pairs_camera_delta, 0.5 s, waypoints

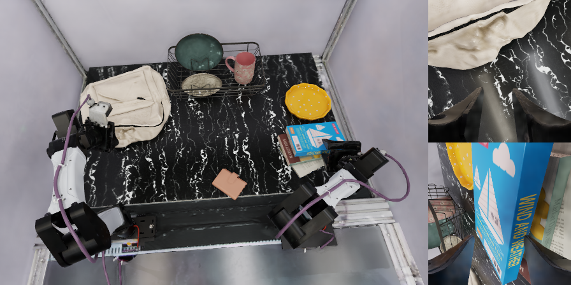R 403 21 932, 10 -46 88, 15 88 45, 55. L -358 -10 908, 22 -27 94, 96 24 -16, 33. Camera 932, -2 -48 -88

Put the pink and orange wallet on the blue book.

R: position x=-27 y=+26 z=-24 rotation rx=-3.1 ry=-6.5 rz=-0.4 grip=+1 | L: position x=+0 y=+0 z=+0
